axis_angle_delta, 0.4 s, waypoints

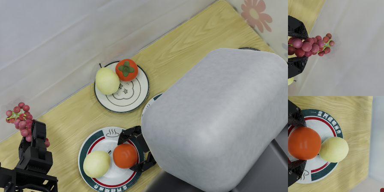R 220 85 28, 13 71 -70, 99 -5 13, 70. L 387 263 170, 82 -15 -56, 23 -80 55, 36. Camera 65 112 1035, 27 -16 -95, -51 -86 0

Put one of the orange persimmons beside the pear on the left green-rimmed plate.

right position: 0.1 0.1 0.0; rotation: -0.33 0.04 -0.94 0.3; gripper: 8.6
left position: 0.0 0.0 0.0; rotation: 0.43 0.88 0.19 0.1; gripper: 0.0
